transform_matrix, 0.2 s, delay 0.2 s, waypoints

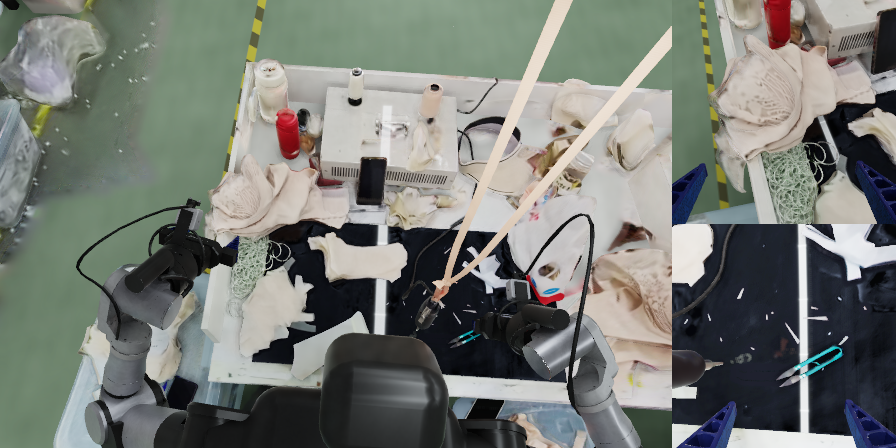R 300 -309 194, 41 17 -90, 1 -98 -18, 72. L 434 321 306, 78 -21 -59, -25 -97 1, 103. Camera -7 36 1307, 43 2 -90, 7 -100 1
right matrix: 0.911 0.006 0.411 0.300 -0.069 -0.983 0.168 -0.309 0.406 -0.182 -0.896 0.194; gripper: 0.072
left matrix: 0.573 -0.253 0.780 0.434 -0.144 -0.967 -0.208 0.321 0.807 0.007 -0.590 0.306; gripper: 0.103

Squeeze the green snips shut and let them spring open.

right matrix: 0.907 -0.283 0.313 0.305 -0.321 -0.944 0.077 -0.310 0.274 -0.170 -0.947 0.173; gripper: 0.062
